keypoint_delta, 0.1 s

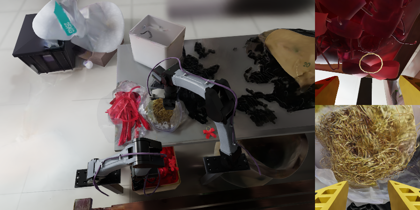R 51 830 517, 0 100 2, 8 -2 100, 49. L -132 1116 187, -12 99 4, 29 7 -95, 77. Camera 915, -1 85 52, 100 1 0

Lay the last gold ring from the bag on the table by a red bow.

R502510498503498498503502489 L505502501508499495505501504
